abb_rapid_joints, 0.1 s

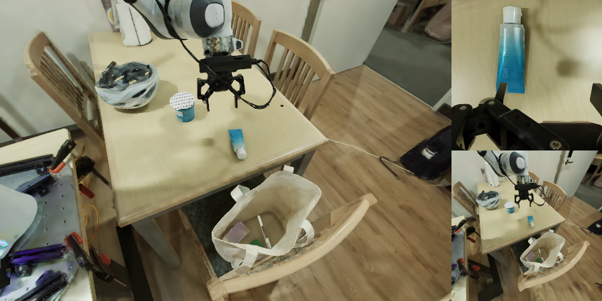R joints 5 39 7 -99 -25 127 -41, 623 73 129, -9 -29 -95, -94 33 -1, 88. Camera 355 -420 605, 31 55 -78, 87 -49 1
MoveAbsJ [5.0,39.4,7.5,-99.0,-25.2,126.8,-40.7], vmax, fine, tool0;
g_MoveTo 87.6;

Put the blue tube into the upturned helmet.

MoveAbsJ [5.1,48.2,5.3,-86.2,-25.8,120.2,-43.2], vmax, fine, tool0;
g_MoveTo 87.3;
